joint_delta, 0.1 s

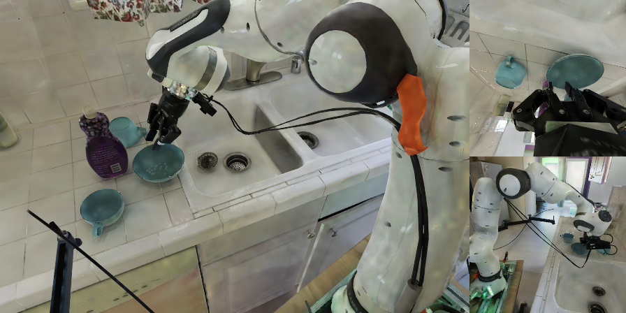R joints 4 18 5 -111 44 132 -110, 627 204 84, 9 57 -82, -100 2 -10, 37. Camera -20 378 659, 58 -41 -71, -58 -81 0

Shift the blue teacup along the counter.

R537454504458457530522499
